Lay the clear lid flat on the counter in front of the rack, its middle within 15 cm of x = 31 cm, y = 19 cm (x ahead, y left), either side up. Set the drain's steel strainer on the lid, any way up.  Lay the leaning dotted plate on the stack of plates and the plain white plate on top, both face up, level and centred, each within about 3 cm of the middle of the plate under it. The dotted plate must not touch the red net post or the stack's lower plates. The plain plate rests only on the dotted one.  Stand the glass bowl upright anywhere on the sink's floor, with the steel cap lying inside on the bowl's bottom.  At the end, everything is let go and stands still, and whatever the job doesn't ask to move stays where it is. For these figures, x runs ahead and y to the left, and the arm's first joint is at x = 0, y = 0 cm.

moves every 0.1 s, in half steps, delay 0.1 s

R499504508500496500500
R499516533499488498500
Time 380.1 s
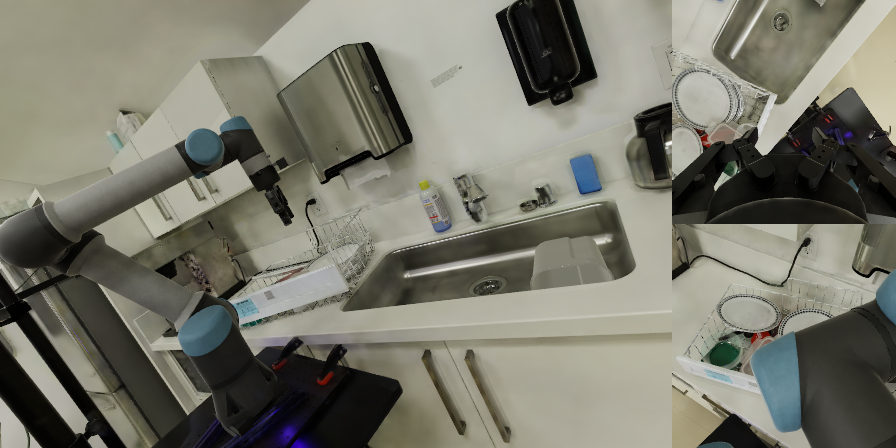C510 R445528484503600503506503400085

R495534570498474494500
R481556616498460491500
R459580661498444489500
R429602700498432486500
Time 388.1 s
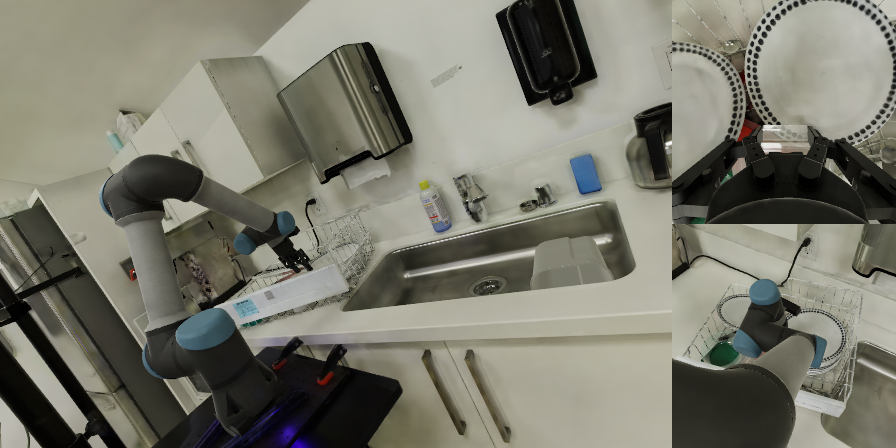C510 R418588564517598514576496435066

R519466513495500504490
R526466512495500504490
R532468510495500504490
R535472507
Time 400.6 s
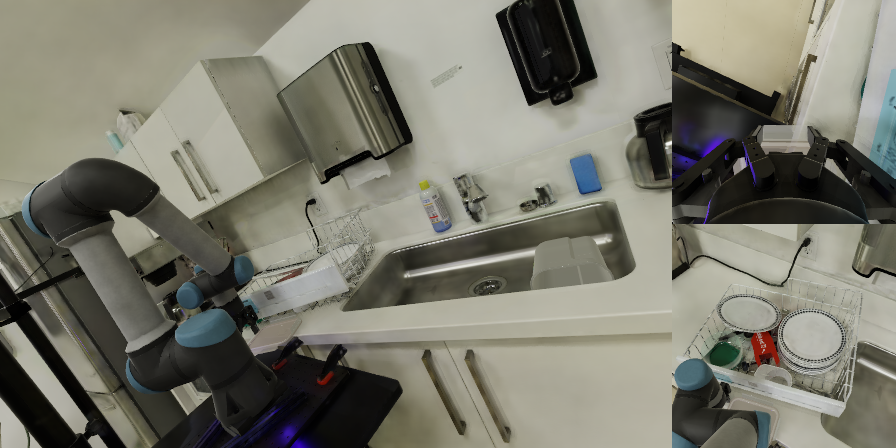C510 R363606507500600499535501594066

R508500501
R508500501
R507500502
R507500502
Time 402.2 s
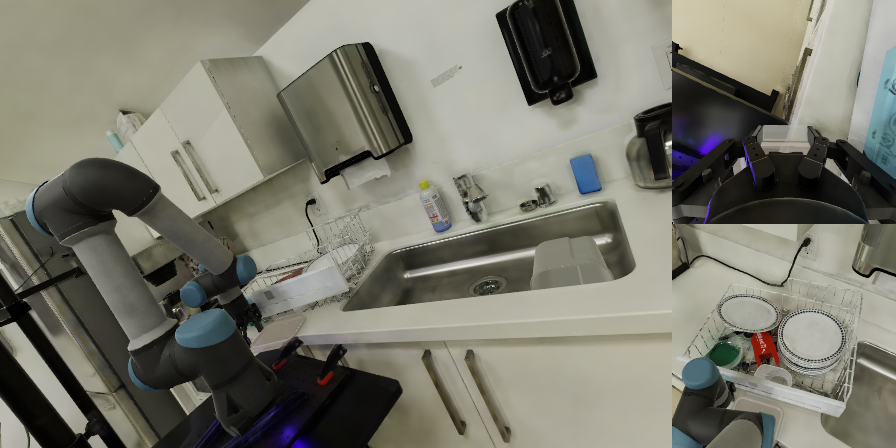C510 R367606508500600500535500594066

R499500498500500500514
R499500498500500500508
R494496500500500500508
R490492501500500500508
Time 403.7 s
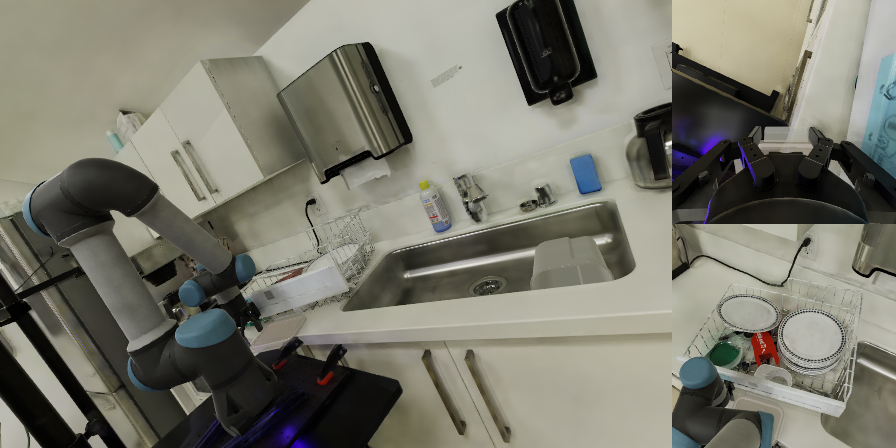C510 R366605508500600500535500594075

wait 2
R496496501
R478480508500502497500
R452456515502504493500
R420424521507506489500
R386392521510506487500
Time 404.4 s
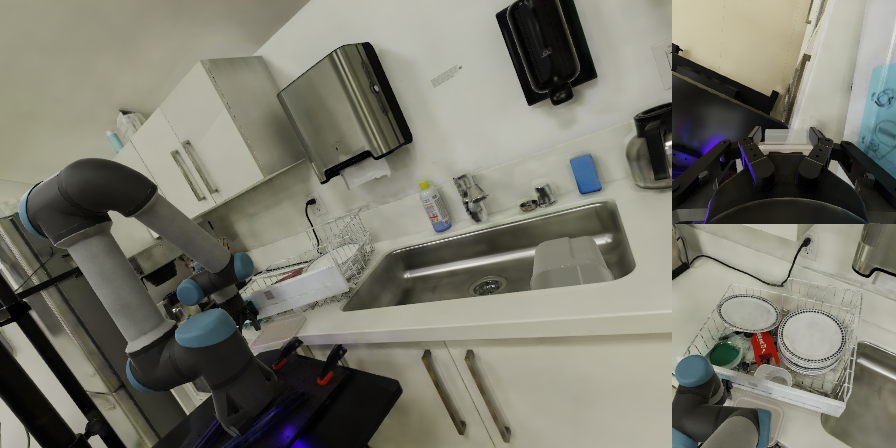C510 R363603509501600500535499594075

R356360513513508484500
R334336497515508484500
R323318475520508486500
R362356474516506489500
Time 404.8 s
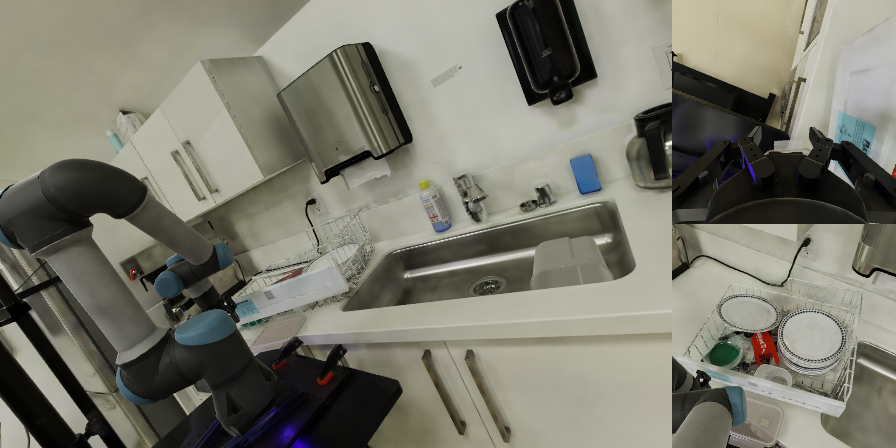C510 R348588511507600505538493592075

R367356456518506493500
R381362447517506496500
R392370442517506496500
R413394448514504498500
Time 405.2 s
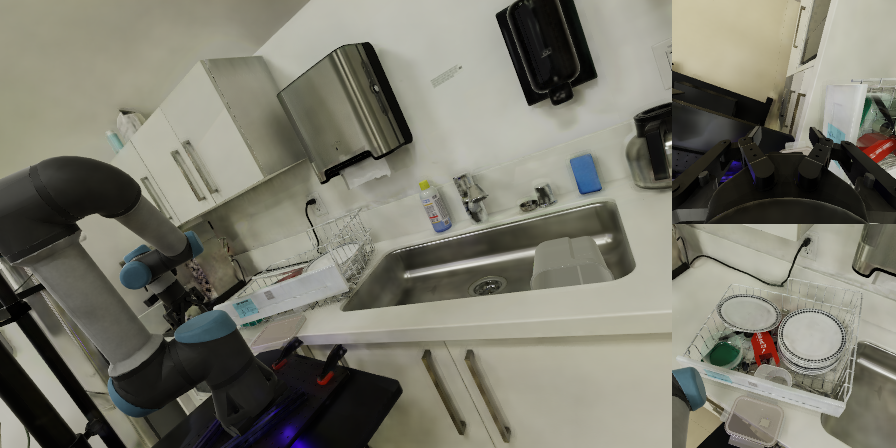C510 R331570507511599511540485590075

R443426462510504499500
R466456476507502499500
R484476487
R492488494
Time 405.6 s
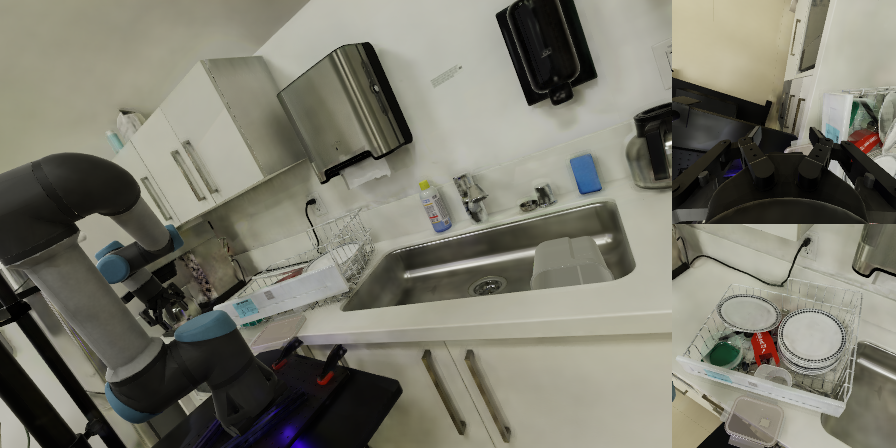C510 R323560502512598516541480589075

R497494497
hold
hold
hold
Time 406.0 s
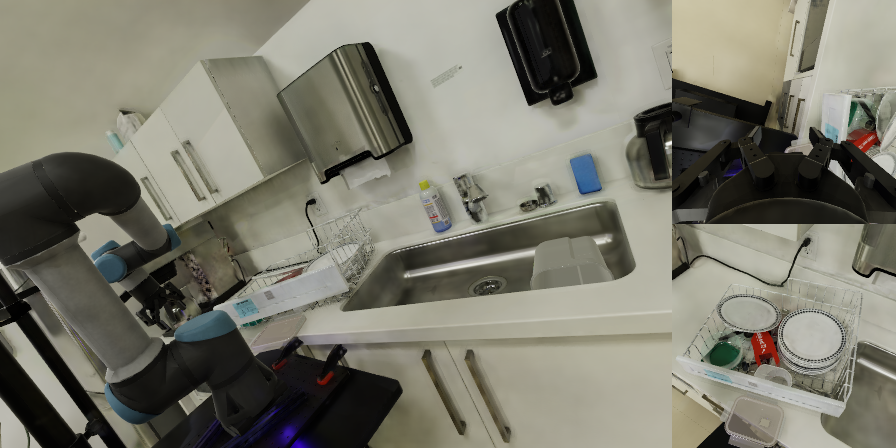C510 R322558501512598517541479589075

R502502509
R505504530506502498500
R509506566513502494500
R517510606521504490500
R527514648530506485500
R540516682537510479500
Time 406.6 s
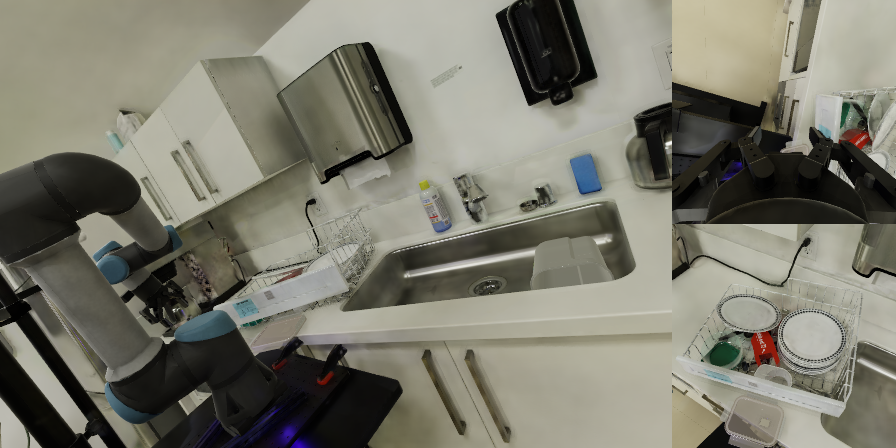C510 R323559508515597521541474587075

R552520708544514475500
R565522723549516471500
R580524729552520469500
R592526724554524467500
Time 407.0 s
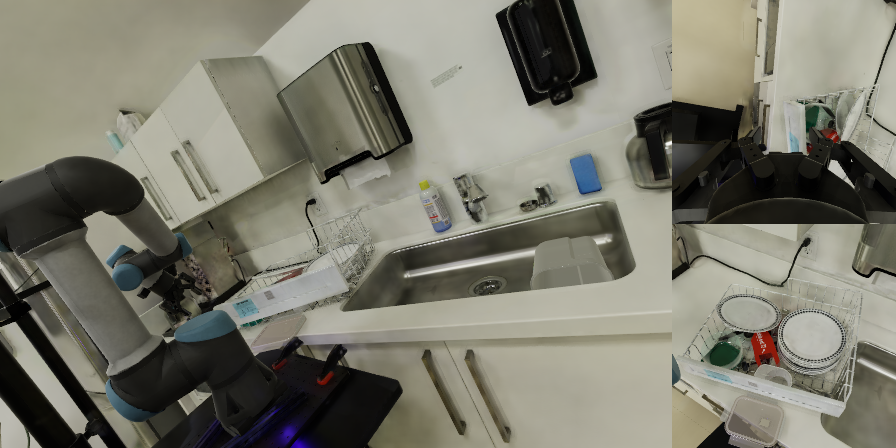C510 R328560531525590537542456579075

R604528711554526464500
R613532690552528466500
R618534665549530466500
R618534638545530467500
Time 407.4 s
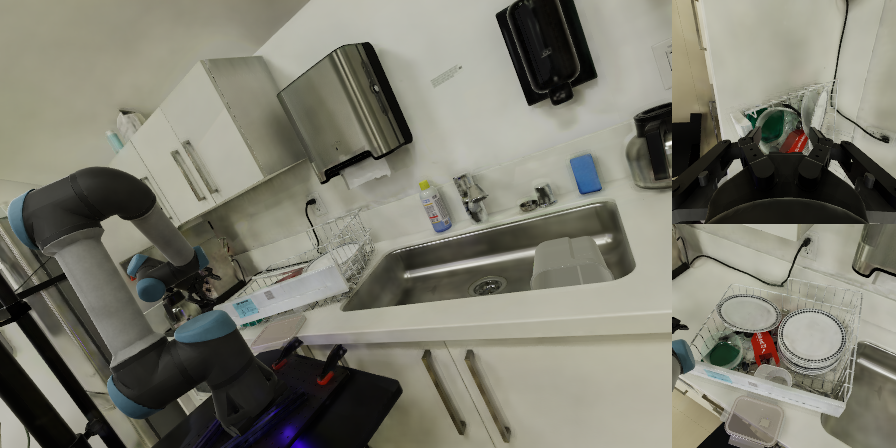C510 R339563557541575552541434562075

R613534611541530471500
R601532584533528474500
R586530561527524479500
R565524539520518486500
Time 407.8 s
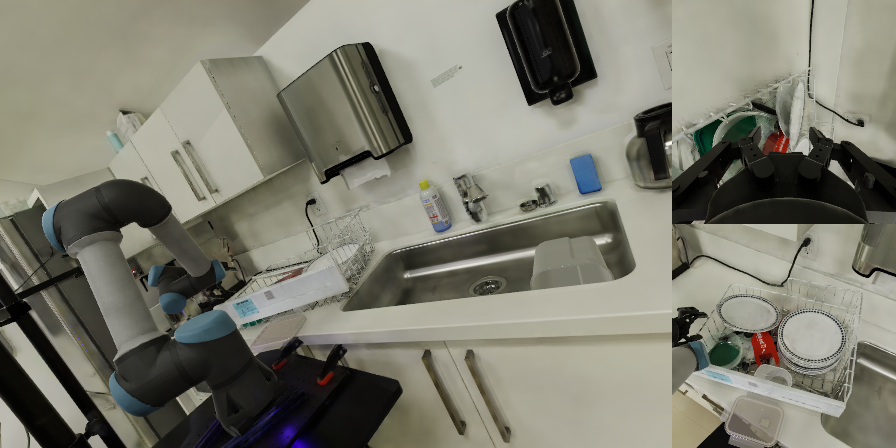C510 R352567572556559559539419544075

R545518525512512490500
R527514513506506495500
R516510507
R511508504
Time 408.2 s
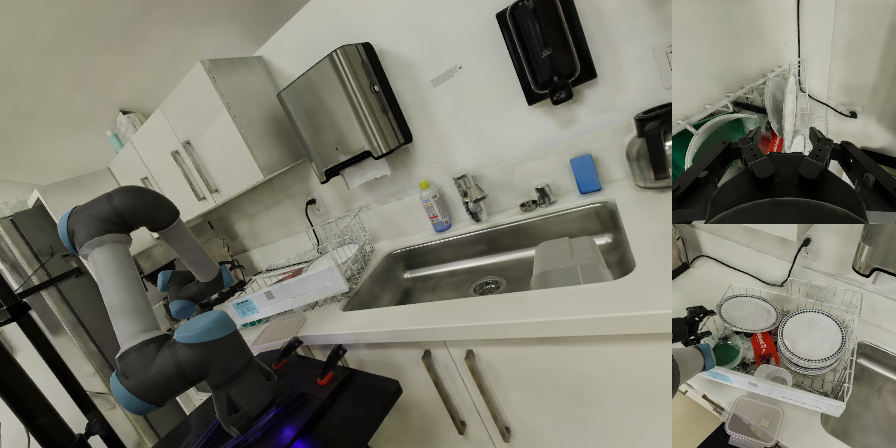C510 R357568575562552559537415537075

R507508502
R507506502
R506506500
R503504500
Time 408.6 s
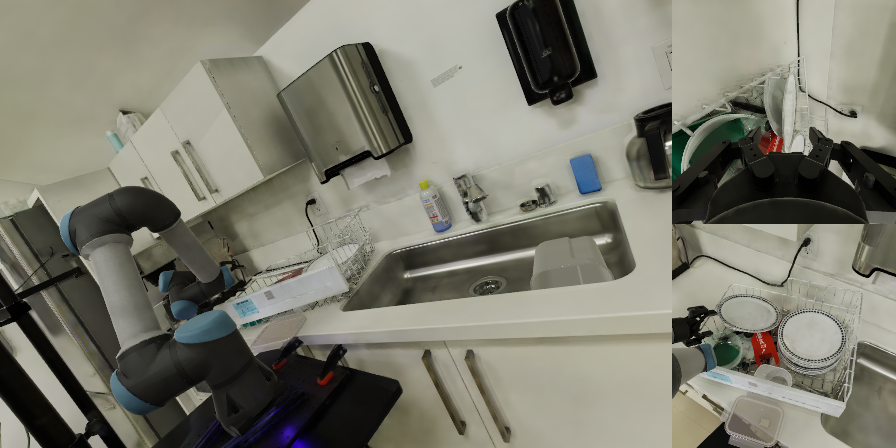C510 R358569576562552559537414536075

R503504500
hold
hold
hold
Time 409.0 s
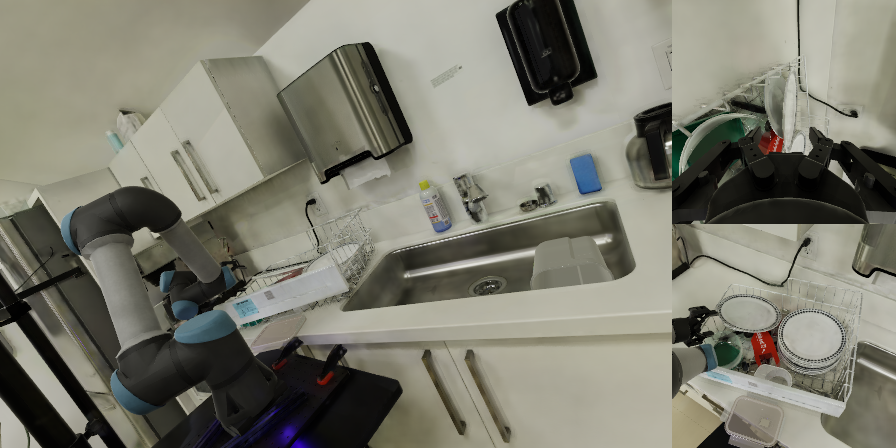C510 R359569576562552559537414536075

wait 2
R499500498500500500460
R499498498500500500460
R499498498500500500460
hold
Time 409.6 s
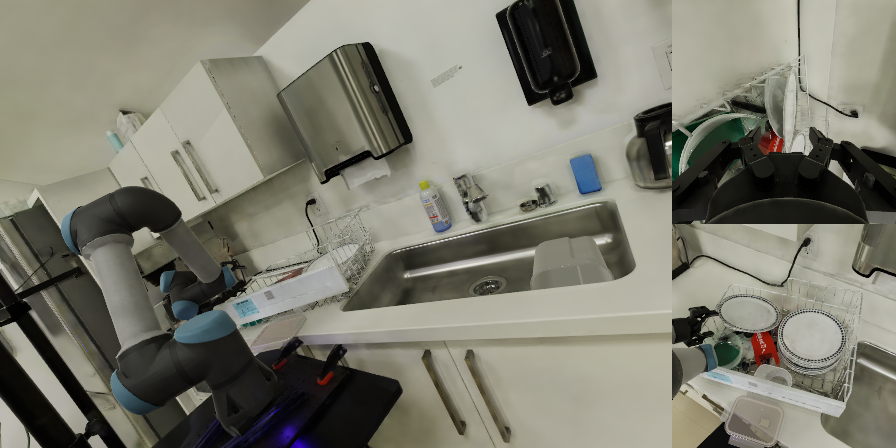C510 R359569576562552559537414537068

R505504506500500500468
R512508511500500500482
R517512517500500500495
R518514518500500500495
